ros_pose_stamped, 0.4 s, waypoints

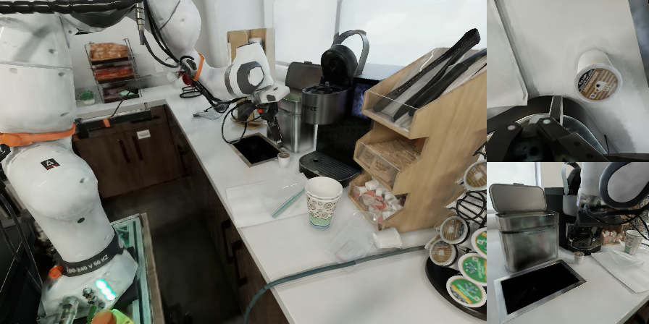R 619 163 102, 25 -12 -96, 42 91 0, 73. Camera 199 -516 487, 32 80 -50, 91 -41 -9
pose: {position: {x: 0.6185, y: 0.1633, z: 0.1016}, orientation: {x: 0.213, y: 0.967, z: -0.030, w: 0.137}}
gripper: {position: 0.0728}

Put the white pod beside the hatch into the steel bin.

pose: {position: {x: 0.6304, y: 0.1563, z: 0.0440}, orientation: {x: 0.213, y: 0.967, z: -0.030, w: 0.136}}
gripper: {position: 0.0727}
